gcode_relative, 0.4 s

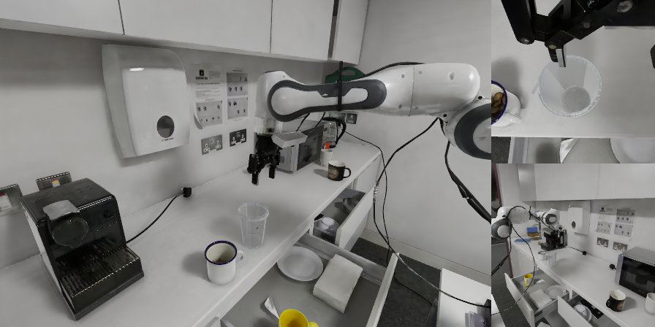R 700 128 217, -1 8 -100, -1 -100 -8, 88. Camera 299 702 547, 60 -72 -35, -77 -64 0

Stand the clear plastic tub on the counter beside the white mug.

G91 G1 X0.0 Y0.0 Z-0.1 A0.0 B0.0 C0.0 S87.3
